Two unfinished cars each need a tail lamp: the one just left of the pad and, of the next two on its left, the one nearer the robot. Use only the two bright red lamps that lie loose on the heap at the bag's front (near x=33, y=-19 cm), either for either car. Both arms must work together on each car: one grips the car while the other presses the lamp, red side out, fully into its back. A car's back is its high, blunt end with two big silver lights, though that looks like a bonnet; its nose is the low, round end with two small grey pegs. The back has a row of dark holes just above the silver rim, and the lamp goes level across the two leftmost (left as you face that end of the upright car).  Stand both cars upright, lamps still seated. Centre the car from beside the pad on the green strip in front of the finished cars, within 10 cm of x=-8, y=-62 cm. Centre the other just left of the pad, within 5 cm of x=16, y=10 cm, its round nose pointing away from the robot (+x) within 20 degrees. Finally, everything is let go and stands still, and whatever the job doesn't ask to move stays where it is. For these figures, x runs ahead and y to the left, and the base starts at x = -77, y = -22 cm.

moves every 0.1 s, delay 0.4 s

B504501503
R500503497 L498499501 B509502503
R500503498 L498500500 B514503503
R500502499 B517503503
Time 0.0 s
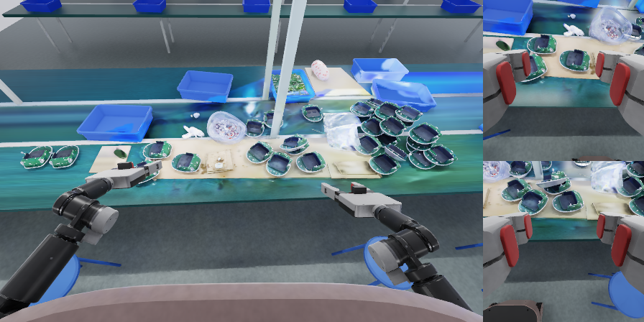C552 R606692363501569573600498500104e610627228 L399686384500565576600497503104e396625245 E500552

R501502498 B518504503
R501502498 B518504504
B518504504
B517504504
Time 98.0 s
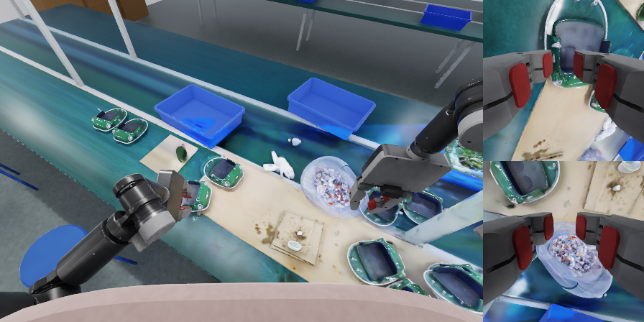C552 R602652322500600500403500525039e638578284 L454682341504593537512462592039e417614259 E500552

hold
hold
hold
hold
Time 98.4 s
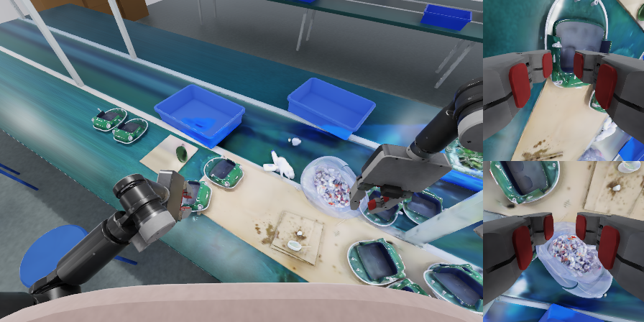C552 R602652322500600500403500525039e638578284 L454683341504593537512462592040e417614259 E500552

L498505498500501500500
L497510497500503500500
L497511498
L499511499
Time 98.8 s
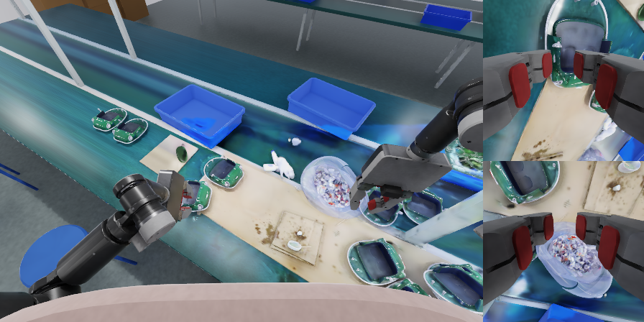C552 R602652322500600500403500525039e638578284 L454683341504593537512462592039e417615259 E500552

L500511499
L499511499
L499507500500500500493
L499504500500500500493e504501496
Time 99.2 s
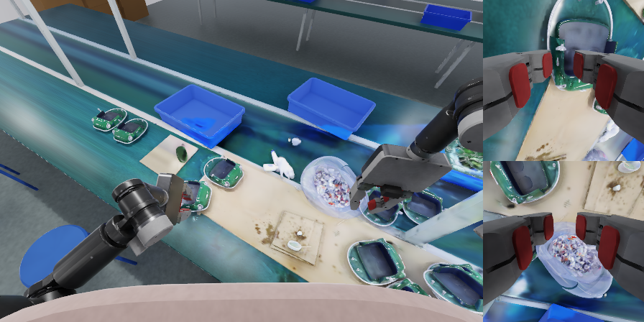C552 R602652322500600500403500525039e638578284 L453687340505593538514462591039e415616257 E500552

L500502500500500500483e505501496
L500501499500500500486
hold
hold
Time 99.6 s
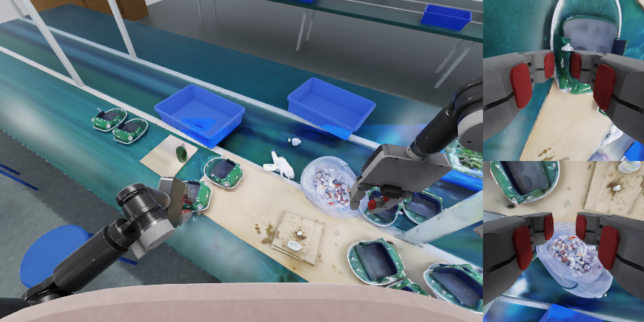C552 R602652322500600500403500525039e638578284 L452690340504593538514462591027e414616256 E500552

hold
hold
hold
hold
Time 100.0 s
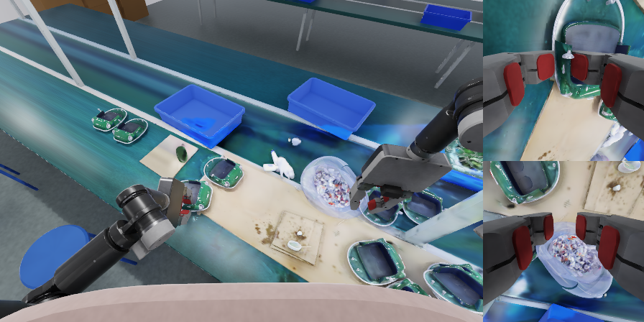C552 R602652322500600500403500525039e638578284 L452690340504592538514462591015e415617255 E500552

hold
hold
hold
hold
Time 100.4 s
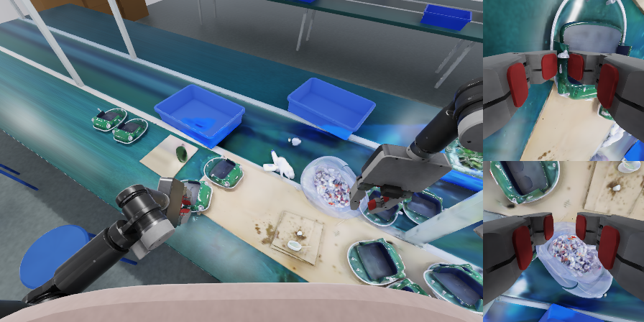C552 R602652322500600500403500525039e638578284 L452691340504593538514462591014e415617255 E500552

L500498500
L500497500
L500495500
L500492500
L501488501
L501486501
L501491501
L501491501
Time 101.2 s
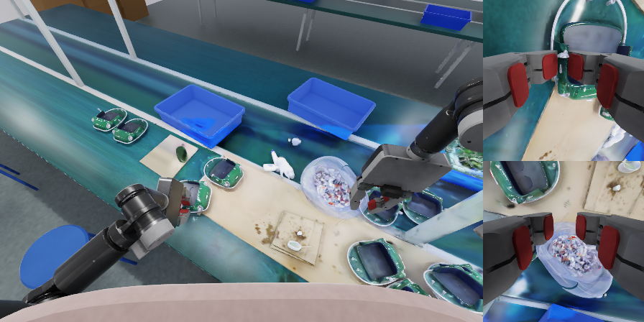C552 R602652322500600500403500525039e638578284 L451689339504593537514463592014e415616255 E500552

L500487500
L500487501
L501487501
L501486500
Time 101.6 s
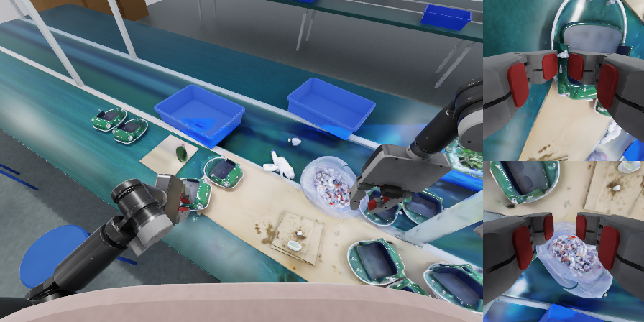C552 R602652322500600500403500525039e638578284 L451685339504593537514463592014e416616257 E500552

L501485501
L501485501
L501485501
L501488501
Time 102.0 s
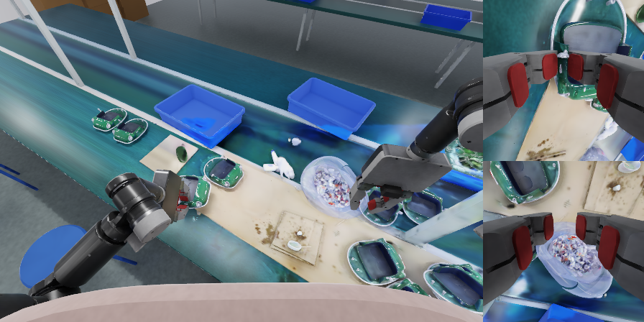C552 R602652322500600500403500525039e638578284 L451679339504593537514463592014e418614259 E500552

L500488500
L500487500
L501492501
L501497501
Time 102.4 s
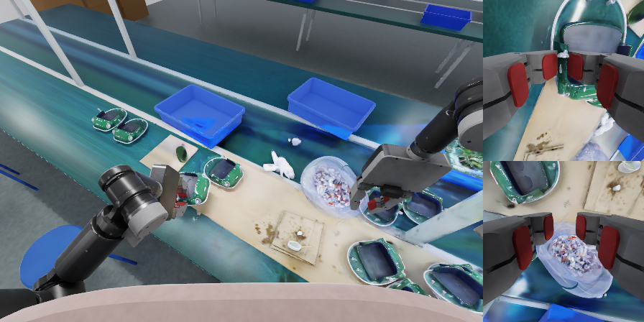C552 R602652322500600500403500525039e638578284 L451674339504593537514463592014e420613261 E500552

hold
hold
L502499504e501497505
L507498514498502499500e501490515
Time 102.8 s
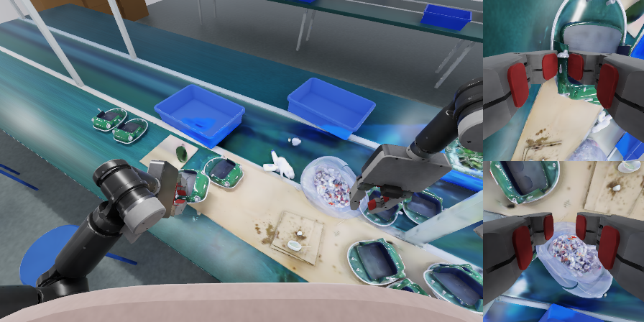C552 R602652322500600500403500525039e638578284 L451670339504593537514463592014e421611263 E500552

L513495524497504498500e501481527
L519490529495504496500e500474534
L524485529494504493500e500467537
L529478527494503489500e500465534
L531475521494502488500e500466528
